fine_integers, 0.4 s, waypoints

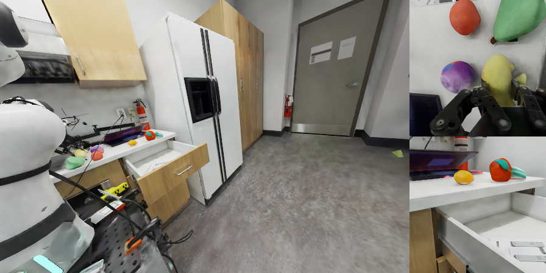R 36 586 253, 33 1 -94, -94 -7 -33, 42. Camera 193 -447 452, 62 72 -31, 72 -68 -15
3571,58617,25277,-21126,19668,-3500,4153

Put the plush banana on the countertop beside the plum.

3445,58794,24507,-20916,19580,-3433,7488
